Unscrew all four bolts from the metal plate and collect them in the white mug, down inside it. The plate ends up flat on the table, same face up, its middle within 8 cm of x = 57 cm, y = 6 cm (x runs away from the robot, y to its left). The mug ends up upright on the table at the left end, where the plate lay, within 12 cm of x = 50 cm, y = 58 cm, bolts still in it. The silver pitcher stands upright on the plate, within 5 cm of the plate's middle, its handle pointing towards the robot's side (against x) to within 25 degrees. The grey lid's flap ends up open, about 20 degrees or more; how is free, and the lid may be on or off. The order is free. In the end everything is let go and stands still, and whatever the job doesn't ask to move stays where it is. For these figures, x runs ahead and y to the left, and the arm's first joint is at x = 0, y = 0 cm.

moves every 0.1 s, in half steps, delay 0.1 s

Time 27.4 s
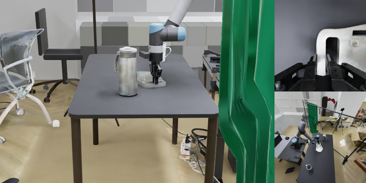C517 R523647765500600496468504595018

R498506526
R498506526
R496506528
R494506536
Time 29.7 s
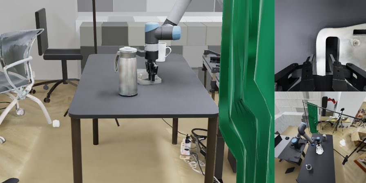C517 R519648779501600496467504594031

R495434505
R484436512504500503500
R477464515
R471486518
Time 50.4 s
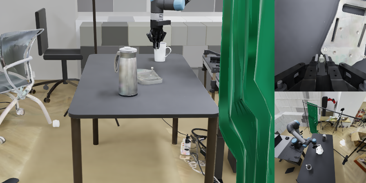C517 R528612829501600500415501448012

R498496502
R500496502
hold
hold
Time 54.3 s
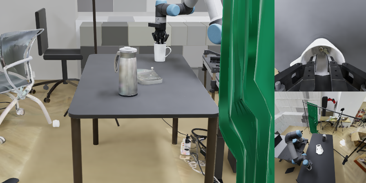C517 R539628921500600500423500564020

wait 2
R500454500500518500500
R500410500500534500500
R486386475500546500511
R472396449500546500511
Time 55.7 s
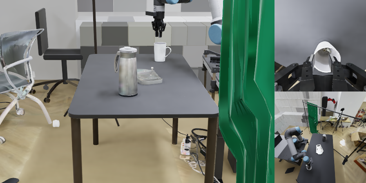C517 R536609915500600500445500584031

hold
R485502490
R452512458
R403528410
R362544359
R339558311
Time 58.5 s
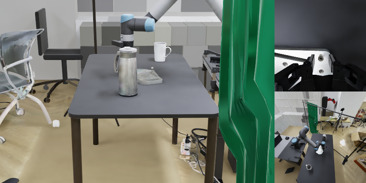C517 R484641816500600500445500584031

hold
hold
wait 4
R502500500500500500469
R502500500500500500469
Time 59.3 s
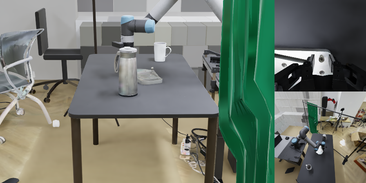C517 R485642816500600500445500584030

R500500500500500500471
R498498500500500500486
R498498500500500500488
R498498500500500500488
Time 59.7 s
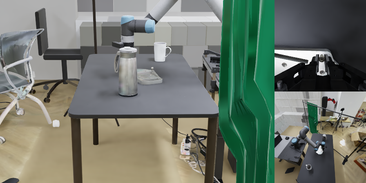C517 R485643816500600500445500584012

R498498500500500500488
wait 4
R498498500500484502490
R500498500500468502490
R500496500500424500490
R500494502500392500490
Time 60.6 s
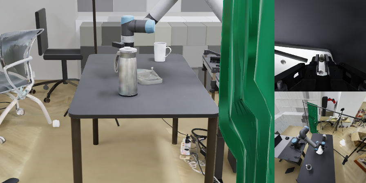C517 R485643816500600500434500575012

R500494502500370500490
R500494502500372502490
R500494502500372500490
R500492502500370500490
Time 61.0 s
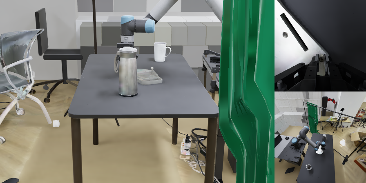C517 R485642816500600500400500508012

R500492502500370500490
R500494502500372502490
R502494502500372502490
R502494502500372500490
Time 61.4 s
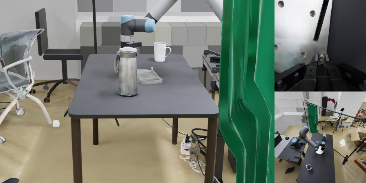C517 R485642816500600500426500432012

R502490502500400500490
R502486502500432500490
R511454518500488500490
R520424538500522500490
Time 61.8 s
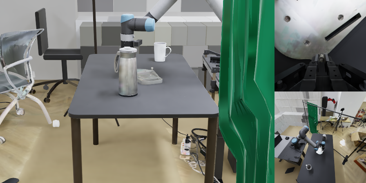C517 R485639816500600500475500403012

R534412566500546500490
R542422580500546500490
R550428591500546500490
R550428591500546500490
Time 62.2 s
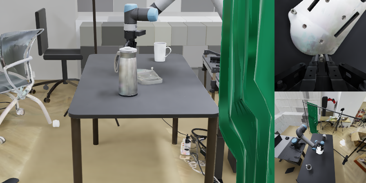C517 R490625827500600500453500412012

R550428591500546500490
R550428591500546498490
R533454558500530498490
R518482527500514498490
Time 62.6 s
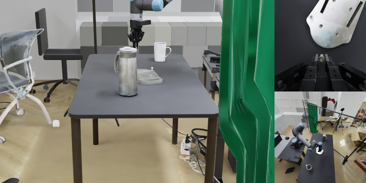C517 R498612842500600500431500428012

R504502501
R504502503
R504502501
R504504501
R504502501
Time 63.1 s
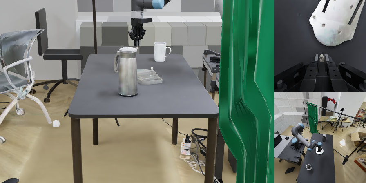C517 R499611844500600500428500430012

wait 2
R506500525500510500490
R521500588500534500490
R546500671500568500490
R579500741500598502490
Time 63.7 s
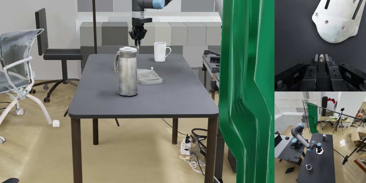C517 R502611853501600500420501440012

R615498775500616502490
R585498681500578502490
R601498670500576500490
R616498664500578500490
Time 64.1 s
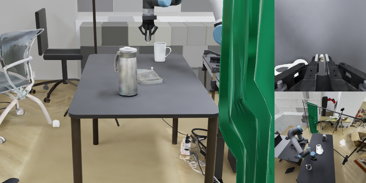C517 R518612894500600500400500495012

R646498693500594500490
R601498619500562500490
R548498552500528500490
R512496512500506500490
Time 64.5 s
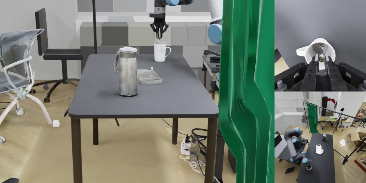C517 R538612920500600500408500539012

hold
hold
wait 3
R500534502
R500598502
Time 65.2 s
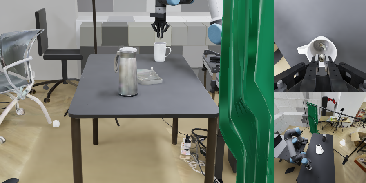C517 R539612921500600500408500540012

R502626500
R502586498
R502532498
R502508498
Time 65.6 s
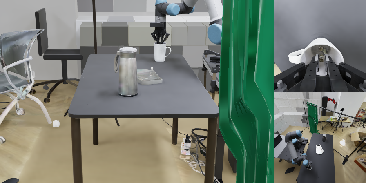C517 R539627921500600500408500540012

R502506498
R502506498
R500506498
R500506498
R500504500
hold
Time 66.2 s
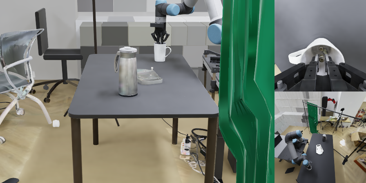C517 R539628921500600500408500540012

hold
R500500500500502500514
R500500500500502500508
R500500500500500500508
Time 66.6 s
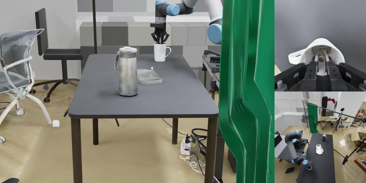C517 R539628921500600500409500541016

hold
hold
hold
hold
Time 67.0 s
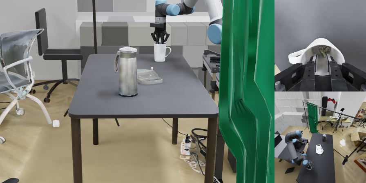C517 R539628921500600500408500540020

hold
hold
hold
R500456500500518500500
R500410500500534500500
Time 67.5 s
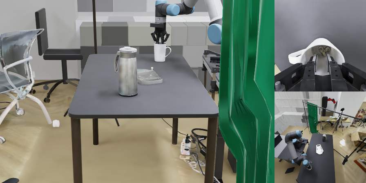C517 R539628921500600500408500540020

R494386471502546500511
R489394444502546500511
R488436449502528500510
R493468479500512502500
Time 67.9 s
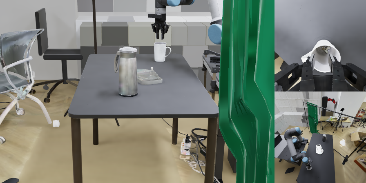C517 R538611915501600500422501563031

R498496498
hold
R500496498
R500496500
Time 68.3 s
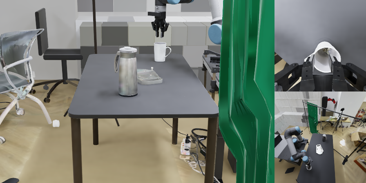C517 R538609914500600499424500565031

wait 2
R487506478
R456528420
R421556336
R404580260
R418594210
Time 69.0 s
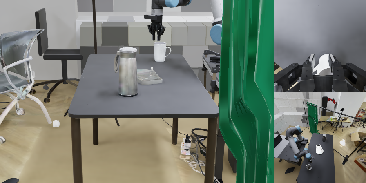C517 R531613902499600500424500565031

R456566305
R480562303
R499560301
R511570261
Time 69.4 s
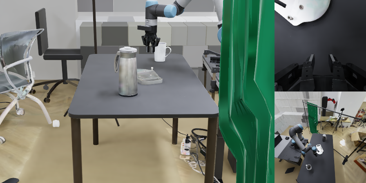C517 R520626856499600500424499565031

R518546347
R511524429
R505510483
R502506498
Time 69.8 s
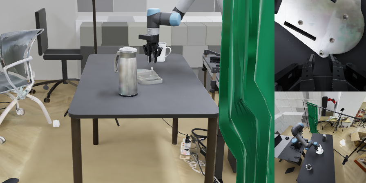C517 R522633830499600500424499565031

R502506498
R502504498
R502504500
R500504500
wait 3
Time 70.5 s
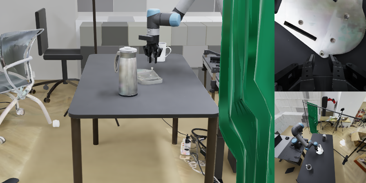C517 R522634830500600500424500565031

hold
R498516500
R498548500
R498562500
R500542500
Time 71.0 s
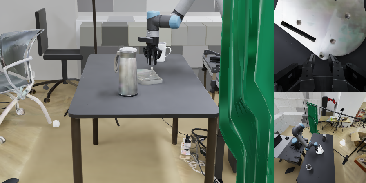C517 R522637830500600500424500565031

R502514498
hold
hold
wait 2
R500500500500500500469
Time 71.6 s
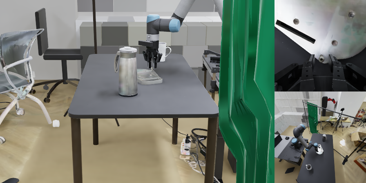C517 R522642830500600500424500565031

R500500500500500500469
R500500500500500500471
R500500500500500500486
R500498500500500500488
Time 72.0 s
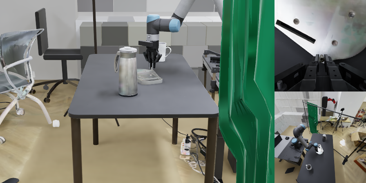C517 R522642830500600500424500565011

R500498500500500500488
R500498500500500500488
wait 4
R500498500500484500490
R498496500500468500490
R498496500500424500490
R498494502502392500490
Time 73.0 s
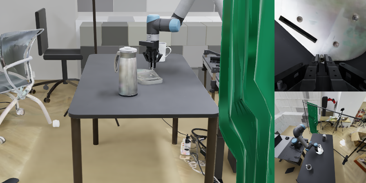C517 R522642830500600499416501554011

R498494502502370500490
R498494502500370502490
R498494502500370502490
R496494501500370502490
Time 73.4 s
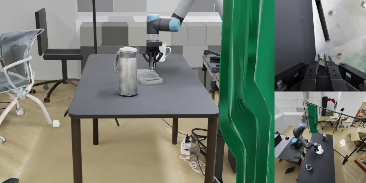C517 R522642830501600500401501490011

R496494501502372500490
R498494502500372500490
R498494502500372500490
R498494502500370502490
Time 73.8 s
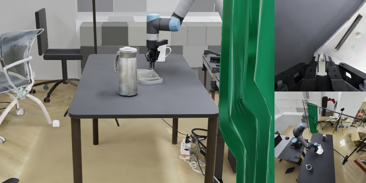C517 R522641830501600500448500415011

R498492502500400502490
R498486502500432502490
R501454520500488500490
R506424541500522500490
